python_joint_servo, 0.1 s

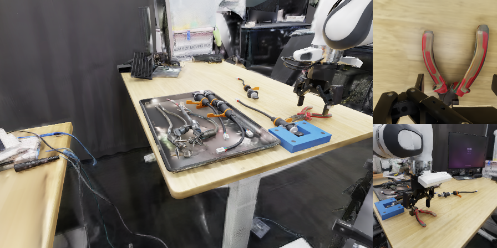R joints -58 17 28 -141 -18 153 -93, 410 -222 28, -2 1 -100, -97 26 2, 89. Camera 206 534 346, 66 -58 -48, -67 -74 -3
arm.servo_j([-1.018, 0.291, 0.482, -2.468, -0.311, 2.668, -1.617])
arm.gripper.move(0.089)

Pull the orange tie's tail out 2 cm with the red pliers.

arm.servo_j([-0.992, 0.336, 0.447, -2.459, -0.363, 2.720, -1.579])
